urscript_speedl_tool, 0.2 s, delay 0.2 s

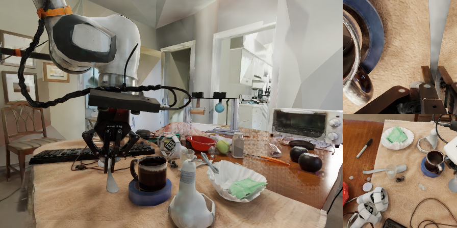R -147 166 393, -8 99 -7, -90 -10 -43, 7. Camera 242, 0 9 100, 100 -2 0

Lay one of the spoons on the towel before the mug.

speedl(in_tool([0.002, -0.001, 0.051, 0.01, 0.01, -0.05]), a=5)
rq_move(255)
